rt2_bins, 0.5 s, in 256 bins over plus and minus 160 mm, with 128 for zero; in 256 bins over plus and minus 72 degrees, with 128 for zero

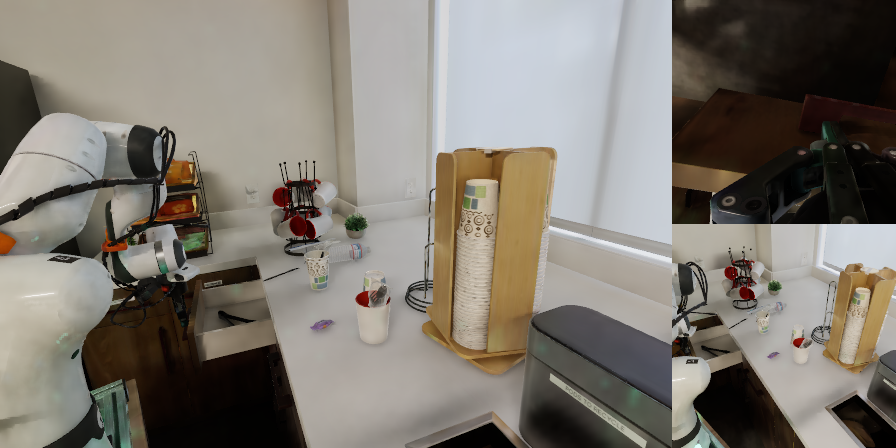R 260 547 -65, 4 -2 -100, 12 99 -1, 0. Camera 135 -560 521, 55 79 -27, 81 -58 -6

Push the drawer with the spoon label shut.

0 185 111 128 124 115 128 254
